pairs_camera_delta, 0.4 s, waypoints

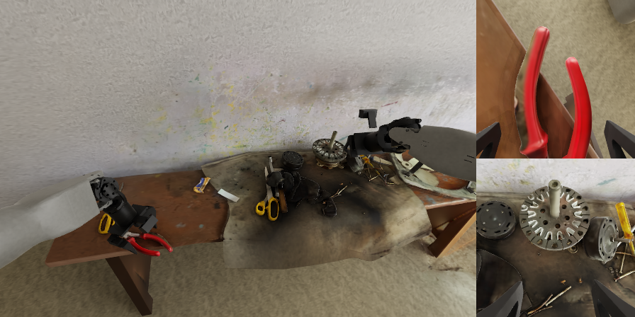R 387 -37 776, -8 10 99, 99 -8 9, 59. L -286 242 716, 31 79 53, -41 61 -67, 89. Base. Camera 693, 0 -74 -67

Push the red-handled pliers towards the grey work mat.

R: position x=+1 y=+0 z=+0 rotation rx=+0.1 ry=-0.4 rz=+0.2 grip=+1 | L: position x=+0 y=+7 z=+7 grip=+1 | base forward=+0 left=+0 turn_left=+0.1
